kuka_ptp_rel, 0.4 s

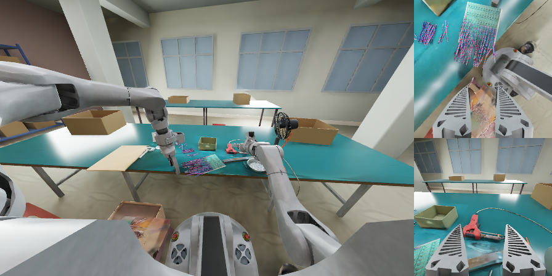R joints -67 -1 0 -102 1 -55 -1, 513 -233 124, 90 0 -44, 0 -100 0, 119. L joints -22 47 112 -95 -76 72 -24, 274 214 107, 6 -9 -99, -79 -61 1, 79. Base. Camera -244 24 572, 89 0 -46, 0 -100 0

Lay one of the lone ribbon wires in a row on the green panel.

L: GRIP(80.4)
SET_base({forward 19.3, left -1.5, turn_left 0.00})
